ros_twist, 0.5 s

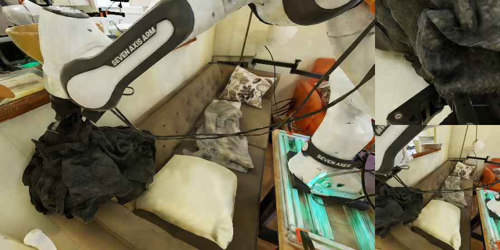R 781 290 474, 39 15 -91, -34 94 1, 10. Camera 310 481 802, 28 -73 -63, -93 -37 2

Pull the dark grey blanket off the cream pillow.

twist: {linear: {x: 0.012, y: 0.004, z: -0.060}, angular: {x: 0.00, y: 0.00, z: 0.00}}
gripper: {position: 0.000}
